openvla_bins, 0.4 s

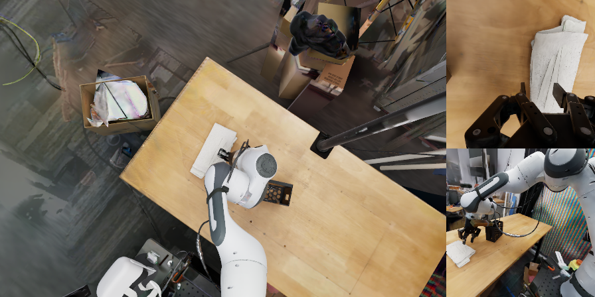R 17 38 1261, -32 -3 95, -85 -44 -30, 48. Camera 1304, 0 -12 -99

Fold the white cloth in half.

128 119 64 110 168 123 255
